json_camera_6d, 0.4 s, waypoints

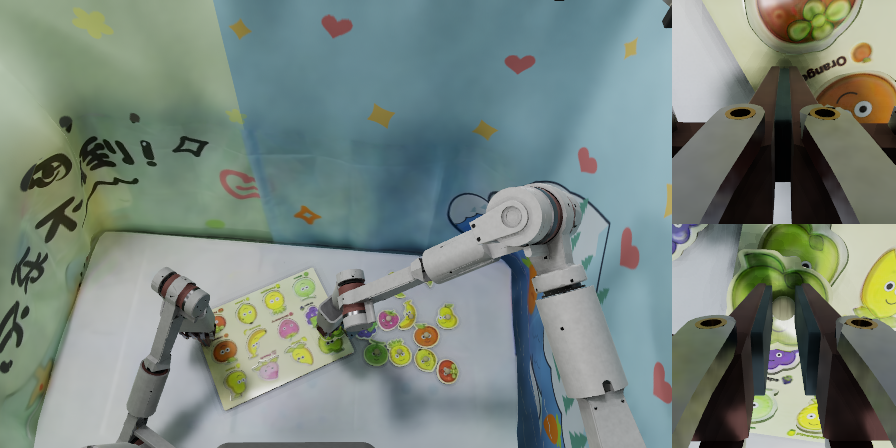R -9 220 1245, -11 42 90, -74 57 -35, 11. L -282 252 1276, 3 49 87, 100 1 -5, 0. Camera 1252, -2 -49 -87
{"right": {"position": [-0.009, 0.220, 1.245], "rotation": [0.665, 0.705, -0.247, -0.740, 0.574, -0.350], "gripper": 0.011}, "left": {"position": [-0.282, 0.252, 1.276], "rotation": [0.033, -0.872, 0.489, 0.999, 0.013, -0.045], "gripper": 0.000}}

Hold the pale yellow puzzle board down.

{"right": {"position": [-0.020, 0.244, 1.253], "rotation": [0.491, 0.815, -0.308, -0.864, 0.410, -0.293], "gripper": 0.000}, "left": {"position": [-0.282, 0.252, 1.277], "rotation": [0.037, -0.872, 0.488, 0.999, 0.019, -0.042], "gripper": 0.000}}
